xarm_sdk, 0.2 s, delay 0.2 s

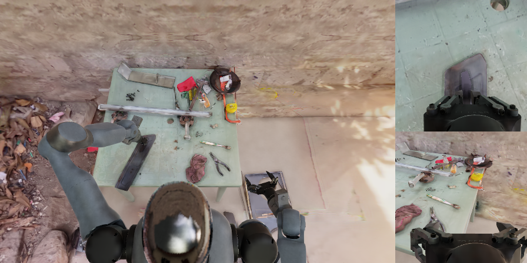R 305 -328 189, 79 22 -57, 27 -96 1, 103. L 542 249 18, 19 -9 -98, -36 -93 1, 16. Camera -24 -28 1287, 45 -2 -89, -1 -100 2
right.set_servo_cartesian([304.7, -327.8, 189.2, 179.0, -55.2, 16.5])
right.set_gripper_position(850)
left.set_servo_cartesian([542.4, 248.9, 18.2, 179.1, -12.3, -20.7])
left.set_gripper_position(133)

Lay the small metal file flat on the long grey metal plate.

left.set_servo_cartesian([542.2, 248.2, 21.7, 179.2, -12.3, -20.7])
left.set_gripper_position(244)
